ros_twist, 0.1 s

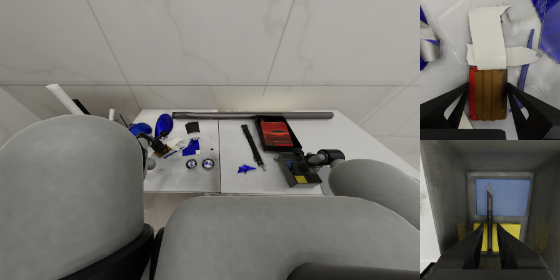R 403 -419 27, 26 1 -96, 1 -100 0, 25. L 590 384 14, 33 -28 -90, -65 -76 0, 72. Base. Camera 64 60 648, 69 0 -72, 0 -100 0

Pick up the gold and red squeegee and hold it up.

right_twist: {linear: {x: 0.000, y: 0.000, z: 0.000}, angular: {x: 0.01, y: 0.00, z: -0.02}}
right_gripper: {position: 0.028}
left_twist: {linear: {x: 0.004, y: -0.001, z: 0.002}, angular: {x: 0.00, y: 0.00, z: 0.00}}
left_gripper: {position: 0.062}
cmd_vel: {linear: {x: 0.000, y: 0.000}, angular: {z: 0.00}}
